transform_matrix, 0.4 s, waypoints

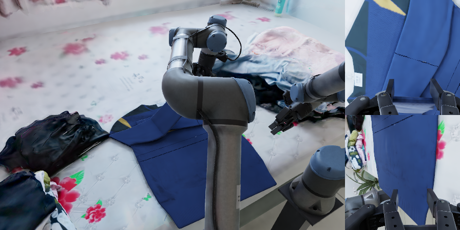R 269 -349 110, 6 86 -51, -3 -51 -86, 42. L 613 -194 176, 0 20 -98, -99 -12 -3, 51. Camera -208 392 866, 66 -36 -66, -47 -88 0
right matrix: 0.998 -0.033 0.056 0.269 -0.065 -0.510 0.858 -0.349 0.001 -0.859 -0.511 0.110; gripper: 0.042
left matrix: 0.125 -0.992 0.004 0.613 -0.973 -0.122 0.196 -0.194 -0.194 -0.028 -0.981 0.176; gripper: 0.051

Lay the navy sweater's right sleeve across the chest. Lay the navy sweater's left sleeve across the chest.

right matrix: 0.998 -0.032 0.056 0.269 -0.065 -0.510 0.858 -0.349 0.001 -0.860 -0.511 0.110
left matrix: 0.127 -0.992 0.013 0.619 -0.987 -0.126 0.096 -0.232 -0.094 -0.025 -0.995 0.085; gripper: 0.011
